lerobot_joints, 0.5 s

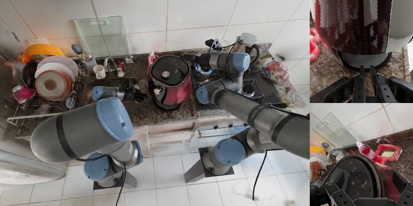R joints -71 -77 -135 1 109 29, 492 -181 337, 65 57 -50, 24 -78 -57, 87. L joints -74 -88 -146 -35 36 87, 407 64 135, 25 -77 -59, -95 -30 -1, 13. Camera -148 41 968, 51 -3 -86, -10 -99 -2
{"right_j1.pos": -70.9, "right_j2.pos": -77.2, "right_j3.pos": -134.8, "right_j4.pos": 0.7, "right_j5.pos": 108.9, "right_j6.pos": 29.5, "right_grip.pos": 100, "left_j1.pos": -73.6, "left_j2.pos": -87.7, "left_j3.pos": -145.8, "left_j4.pos": -34.7, "left_j5.pos": 35.9, "left_j6.pos": 87.3, "left_grip.pos": 15}

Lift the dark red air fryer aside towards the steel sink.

{"right_j1.pos": -71.0, "right_j2.pos": -77.7, "right_j3.pos": -135.3, "right_j4.pos": 1.8, "right_j5.pos": 108.9, "right_j6.pos": 29.5, "right_grip.pos": 100, "left_j1.pos": -74.5, "left_j2.pos": -88.5, "left_j3.pos": -145.6, "left_j4.pos": -32.8, "left_j5.pos": 36.0, "left_j6.pos": 85.6, "left_grip.pos": 14}
